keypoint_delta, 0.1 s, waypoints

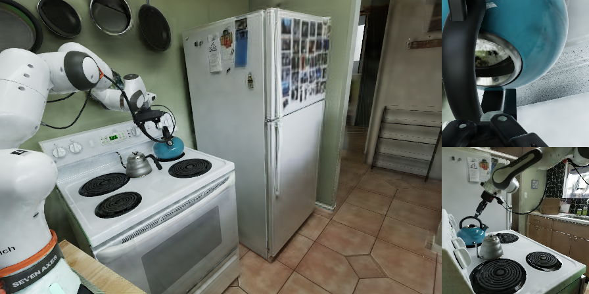R -434 314 1222, -5 86 51, -96 10 -27, 62. Camera 837, -3 36 93, 100 8 0

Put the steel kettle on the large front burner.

R453500418511521460506513477
